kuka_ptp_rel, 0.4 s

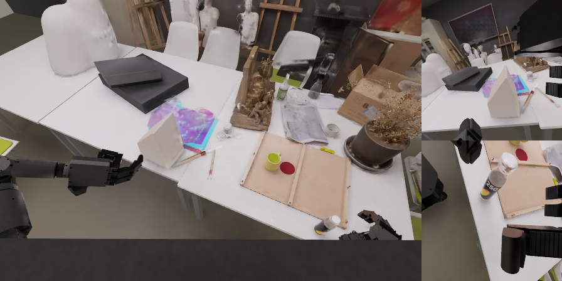R joints -119 78 -118 57 70 76 166, 259 -574 217, 31 29 -90, -39 91 16, 124, tips -61 -28 152, -103 -170 146, -78 -189 142, -6 -90 64. L joints -92 -74 -128 85 -73 -116 -6, 451 377 465, 83 30 -46, 31 -95 -6, 129, tips -61 47 147, -95 192 126, -74 219 119, -11 105 32. Torso joints 385. Base. Camera 58 -3 1085, 61 1 -79, 1 -100 -1

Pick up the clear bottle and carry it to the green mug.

R: PTP_REL {A1 -4.32, A2 -4.30, A3 -2.31, A4 8.39, A5 1.35, A6 2.70, A7 0.01}
R: GRIP(124.0)
L: PTP_REL {A1 -2.32, A2 -0.08, A3 -1.97, A4 5.74, A5 -1.89, A6 -4.50, A7 -7.29}
L: GRIP(129.0)
SET_torso({t1 -39.4})
